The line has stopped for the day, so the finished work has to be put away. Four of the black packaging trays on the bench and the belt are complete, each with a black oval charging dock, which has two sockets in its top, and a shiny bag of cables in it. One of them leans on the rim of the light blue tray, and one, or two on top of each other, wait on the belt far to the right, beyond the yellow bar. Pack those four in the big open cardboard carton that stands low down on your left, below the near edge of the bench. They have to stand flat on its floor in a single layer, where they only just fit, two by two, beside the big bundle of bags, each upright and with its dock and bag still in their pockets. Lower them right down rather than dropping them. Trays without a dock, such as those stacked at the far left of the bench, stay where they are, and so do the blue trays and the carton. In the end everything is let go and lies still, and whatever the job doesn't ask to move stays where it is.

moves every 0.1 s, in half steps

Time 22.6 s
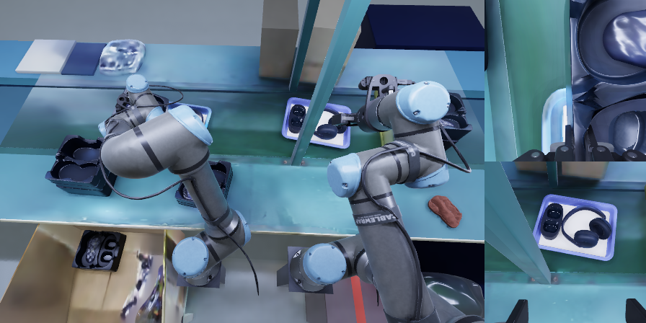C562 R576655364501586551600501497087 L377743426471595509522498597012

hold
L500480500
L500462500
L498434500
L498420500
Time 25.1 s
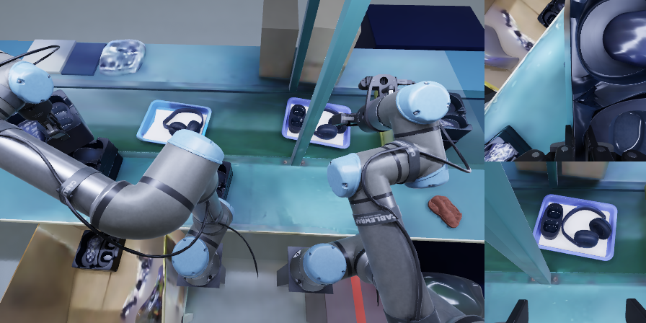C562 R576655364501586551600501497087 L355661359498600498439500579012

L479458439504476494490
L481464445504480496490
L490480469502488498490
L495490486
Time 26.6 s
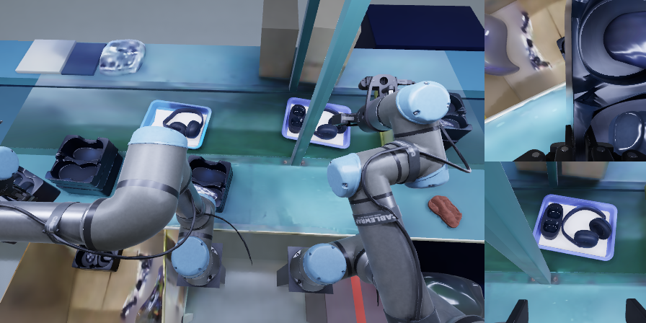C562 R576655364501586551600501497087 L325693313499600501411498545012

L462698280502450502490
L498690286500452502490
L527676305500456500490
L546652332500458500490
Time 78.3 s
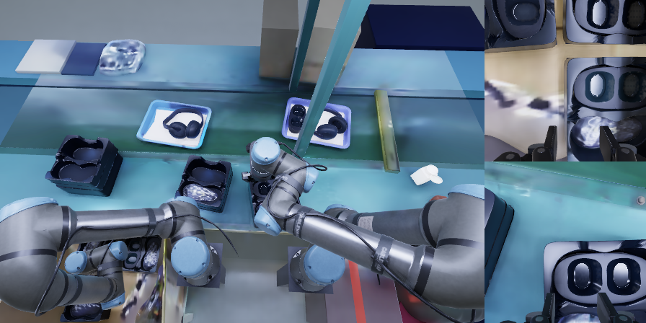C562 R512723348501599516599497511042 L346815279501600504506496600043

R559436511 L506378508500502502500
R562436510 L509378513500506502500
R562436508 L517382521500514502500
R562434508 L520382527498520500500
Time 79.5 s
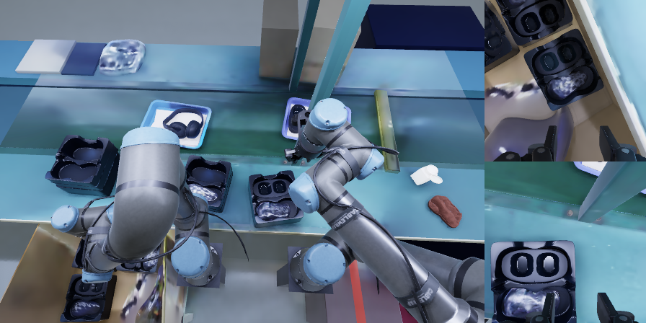C562 R545689351501599516599497511042 L365759303500600502550498586043

R560438497 L562434576498534502500
R558440499 L560436576498534502500
R550446499 L554444567500530500500
R546452499 L547446563500526502500
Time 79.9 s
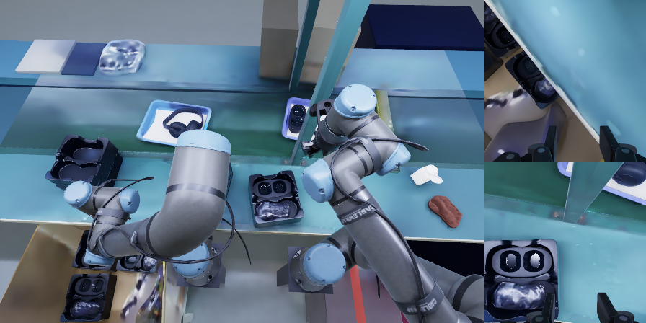C562 R555678351501599517599497511042 L376748316500600501567499575043

R538462498 L537456550500522502500
R534466498 L531460546500520502500
R520480499 L516476527500512500500
R508492500 L505488512
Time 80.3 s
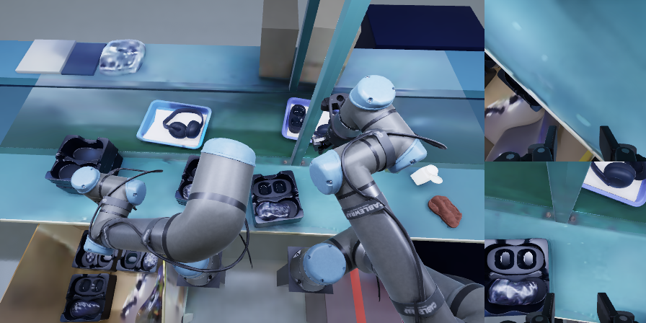C562 R561673350501599517599497511042 L381742323500600500574500567043

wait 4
L502498504
L509496517500502500500
L524494537500506500500
L541492556500508500500
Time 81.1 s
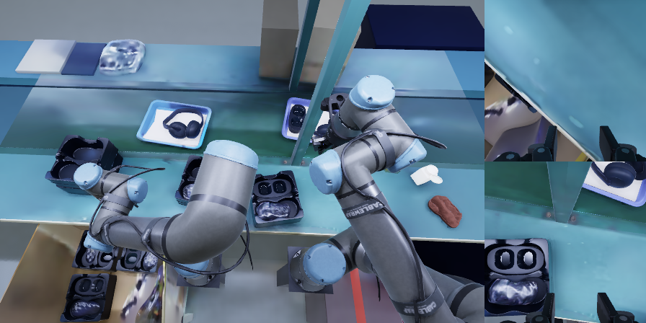C562 R561673351501599516599497511042 L384742327500600500576500566043

L558490571500512500500
L575488582500514500500
L593486591500516500500
L611484592500518500500
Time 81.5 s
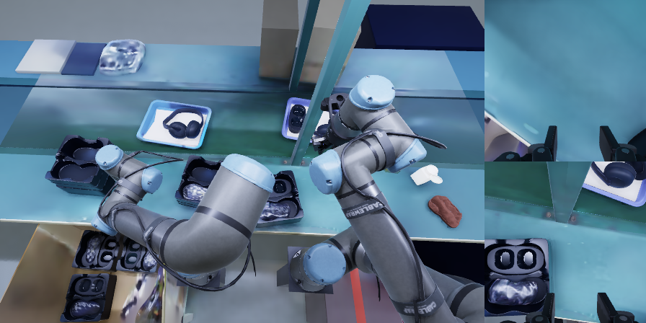C562 R561673351501599516599497511042 L398740342500600500581500559043

L627482591502520500500
L645480584502522500500
L660480573500522500500
L673478560500522500500
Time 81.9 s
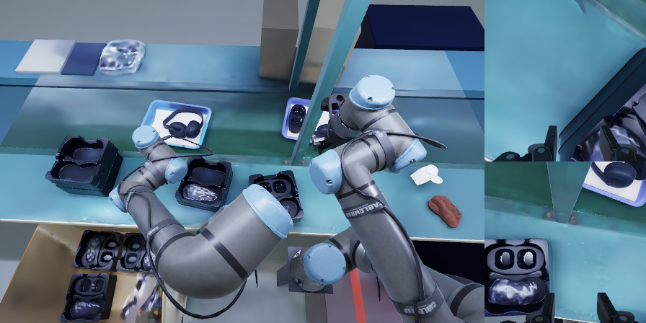C562 R561673351501599516599497511042 L424736357500600501588500547043

L680478542500522500500
L683478524500522500500
L684478506500524500500
L679478488500522500500
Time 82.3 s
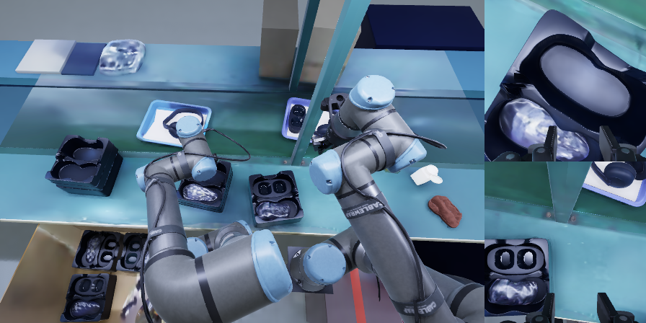C562 R561673351501599516599497511042 L457733360500600500594500534043

L672480472500522500500
L661480459500520500500
L647482448500520500500
L629482443500518500500
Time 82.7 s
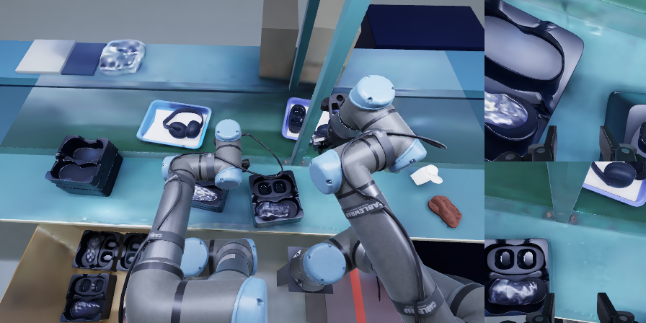C562 R561673351501599516599497511042 L486729353500600500598500521043

L610486440500516500500
L591486443500514500500
L571490450500510500500
L552490461500508500500
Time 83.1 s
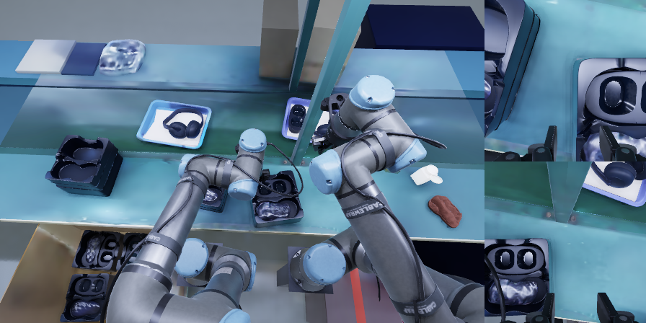C562 R561673351501599516599497511042 L502727343500600500599500513043

L529494476
L515496489
L504498498
L502500500
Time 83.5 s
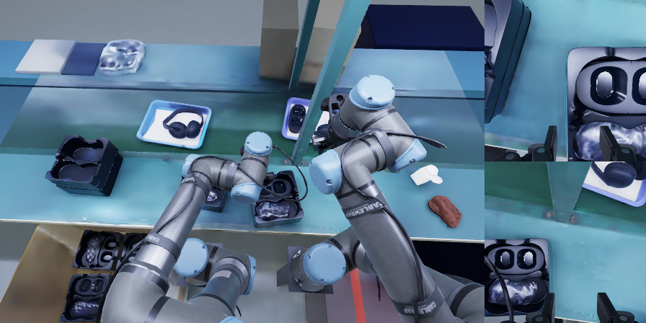C562 R561673351501599516599497511042 L505727341500600500599500512043

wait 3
L500514504
L497548516
L495588526
L490614527
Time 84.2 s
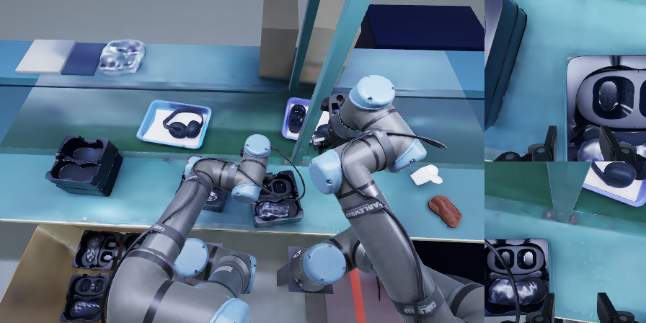C562 R561673351501599516599497511042 L504736344500600501599500512043

L489610519
L489578509
L494538502
L498510500
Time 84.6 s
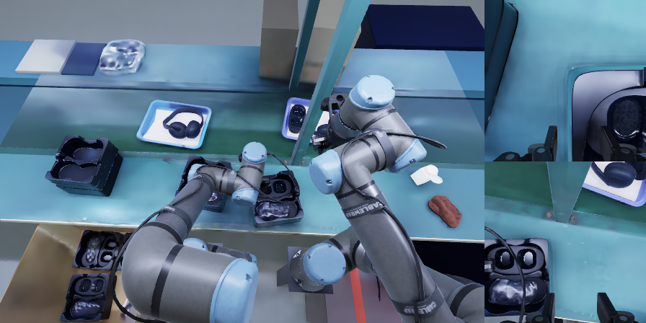C562 R561673351501599516599497511042 L503749346500600500599500512043

hold
hold
hold
L498500500500500500460
L498500500500500500460
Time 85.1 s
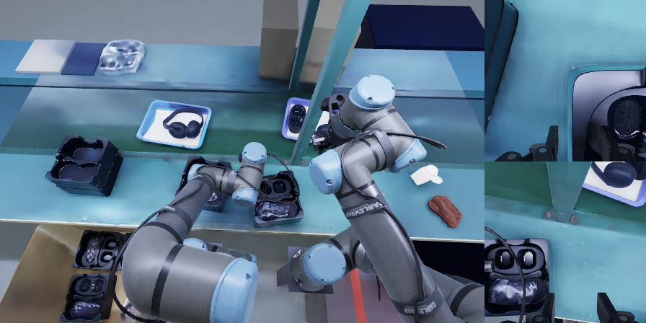C562 R561673351501599516599497511042 L503749346500600500599500512033

L500500500500500500460
L500500498500500500475
L500500498500500500489
L500500500500500500489
L500500500500500500489
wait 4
L500482500
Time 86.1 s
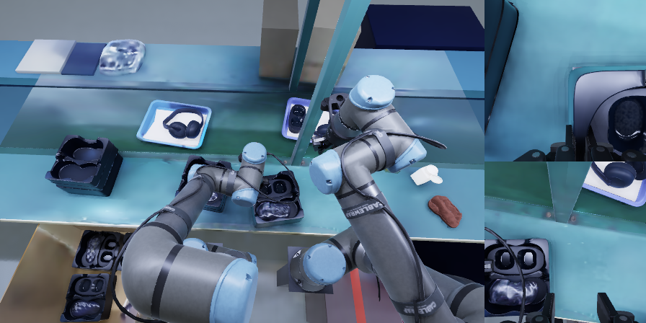C562 R561673351501599516599497511042 L503749346500600500599500512011

L500462500
L498432504
L496416506
L473404516
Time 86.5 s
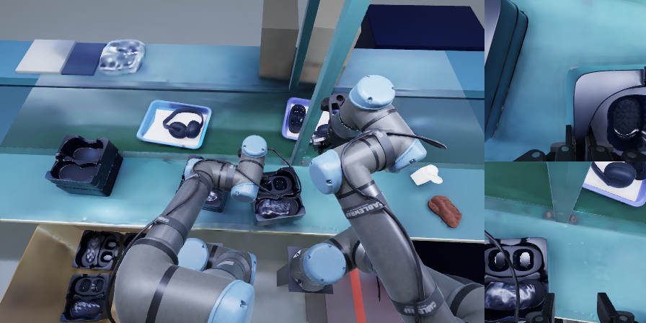C562 R561673351501599516599497511042 L502737346500600500599500512011

L452400525500502500490
L426410538500504500490
L415420543
L403430545500504500490
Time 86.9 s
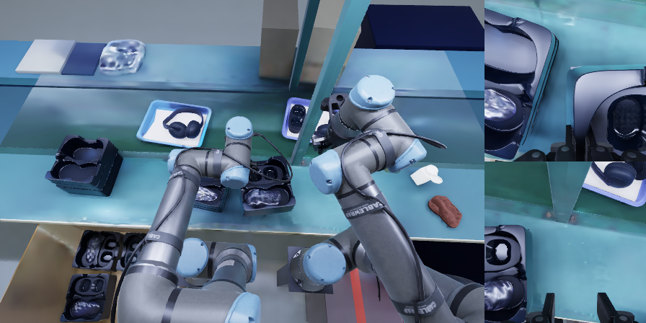C562 R561673351501599516599497511042 L489722353500600499599500510011

L403430543500504500490
L400430534502506500490
L400430530
L397428522502504500490
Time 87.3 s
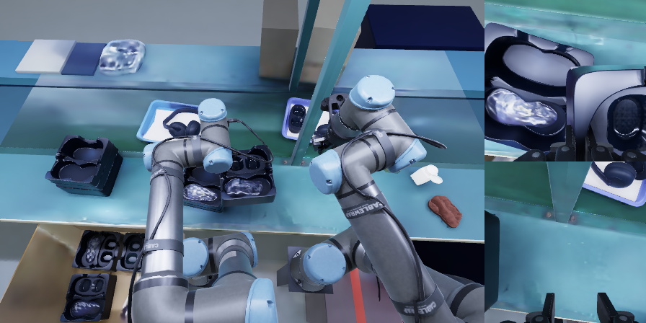C562 R561673351501599516599497511042 L471710359500600500600500507011

L395430516500504500490
L393430508
L394430504500504500490
L396428496500504500490
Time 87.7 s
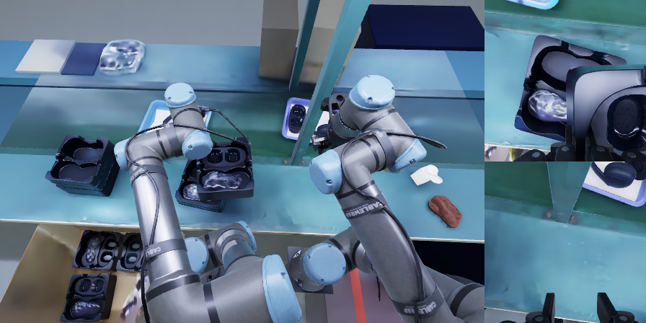C562 R561673351501599516599497511042 L452697360500600499600500505011

L394430490500506502490
L397430482
L397430480502504500490
L399428472502504500490
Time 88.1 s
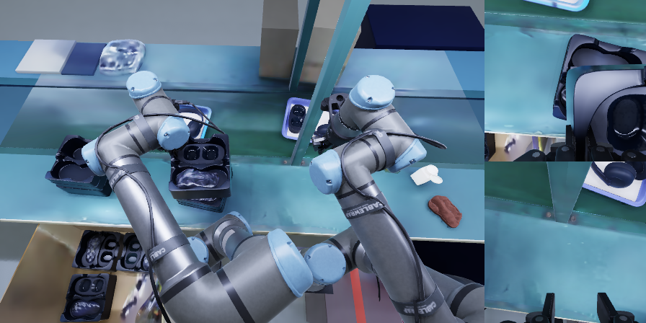C562 R561673351501599516599497511042 L433685357500600500600500502011

L400430468500506500490
L402430458
L404430456500504500490
L409430449500504500490
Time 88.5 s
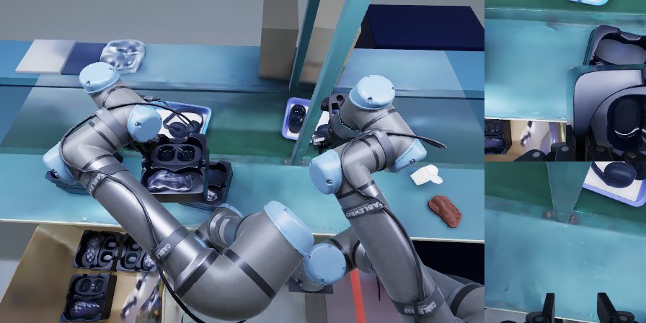C562 R561673351501599516599497511042 L415673349500600499600500499011

L411430445
L417432439500504500490
L421434437500504500490
L433442440
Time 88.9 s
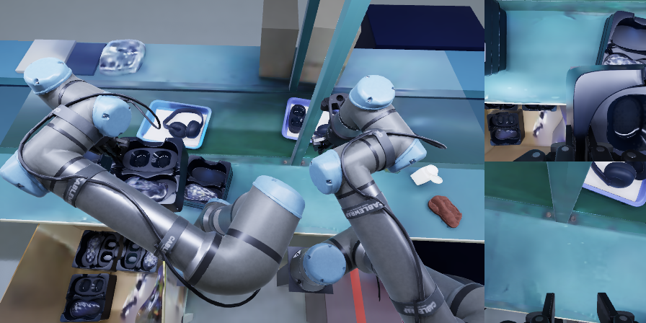C562 R561673351501599516599497511042 L401661339500600499600500497011

L441446445500504500490
L453456453
L458460458
L477478477
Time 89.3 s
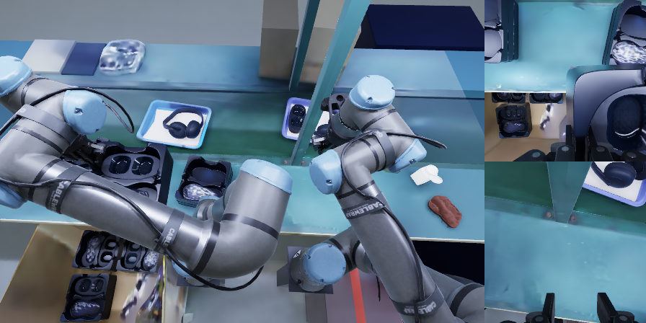C562 R561673351501599516599497511042 L392653330500600499600500495011

L491490489
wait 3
L492502502
L472512502
L440528503
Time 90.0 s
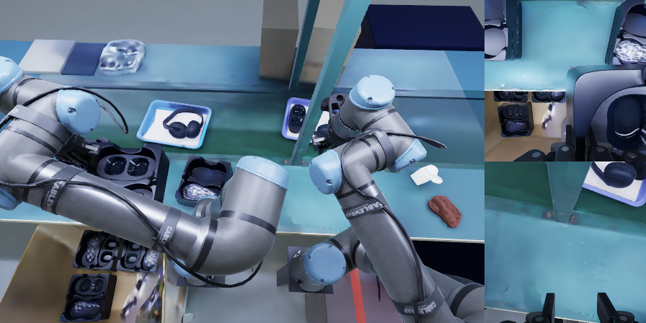C562 R561673351501599516599497511042 L389653330500600499600500495011

L408550503
L380570501
L358590494500502498490
L341610483
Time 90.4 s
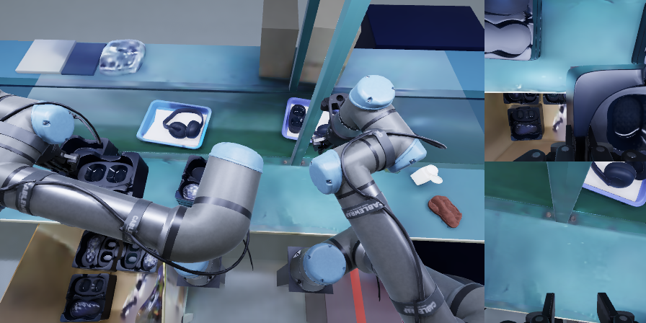C562 R561673351501599516599497511042 L366667329500600499600500495011

L329632470
L326654458
L327676442
L336694425
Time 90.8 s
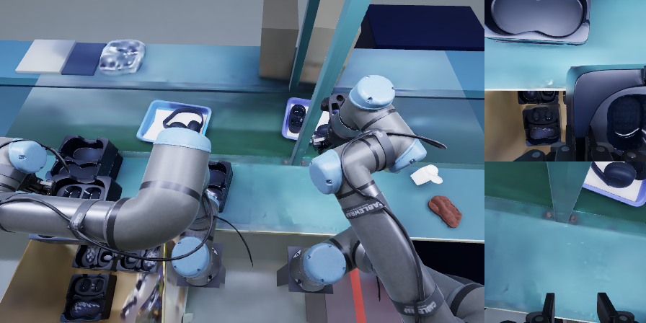C562 R561673351501599516599497511042 L335695321500600499600500494011

L349710407500500498490
L370722394
L392734384
L419738377500502498490
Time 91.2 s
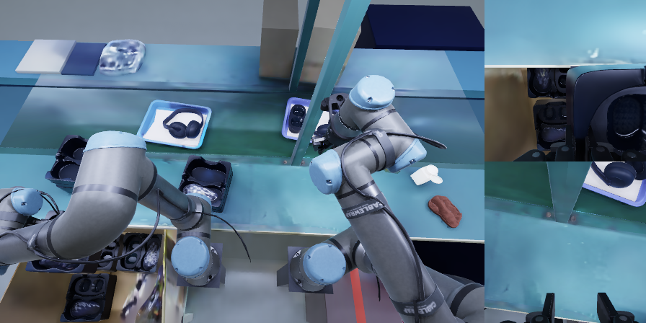C562 R561673351501599516599497511042 L312735302501600499600499494011

L447738373
L475734374
L501726380
L522714387500500496490
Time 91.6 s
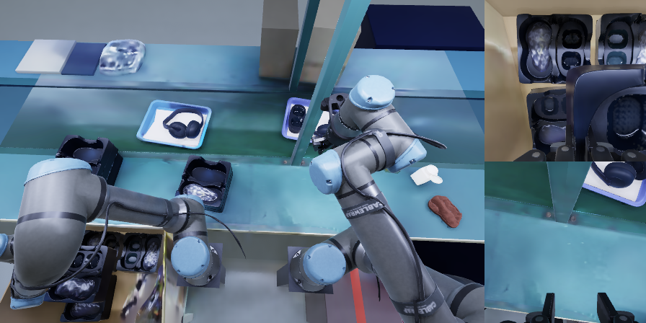C562 R561673351501599516599497511042 L307777279502600499600498494011

L540698398
L553680411
L564660424
L568640436
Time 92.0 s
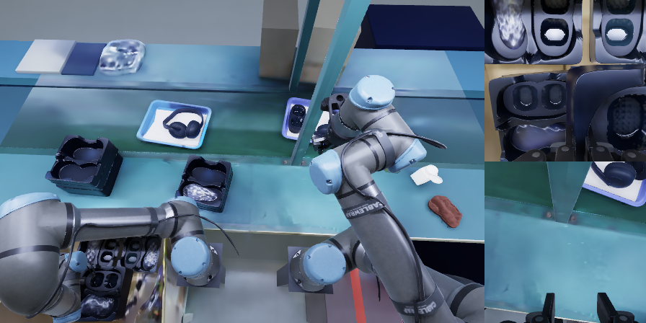C562 R561673351501599516599497511042 L317809263503600500600497494011

L567620448
L562598461
L554576471
L541554480
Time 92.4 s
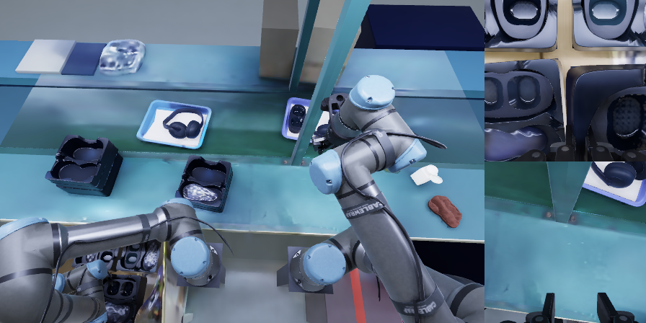C562 R561673351501599516599497511042 L327826256503600500600497494011

L525532487502502498490
L512514497
L504504500
hold
